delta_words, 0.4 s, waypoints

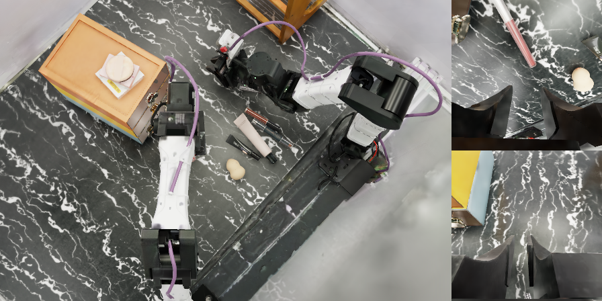R -33 1174 467, -81 29 51, 53 1 85, 20. L -95 1173 247, -1 99 17, 100 0 6, 42. Camera 1264, 0 98 20, 100 0 0

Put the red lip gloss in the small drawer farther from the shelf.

R right 1 down 4 near 4 ccw 1 tipright 1 close 1 L left 1 down 23 away 18 tipnear 1 ccw 2 open 1
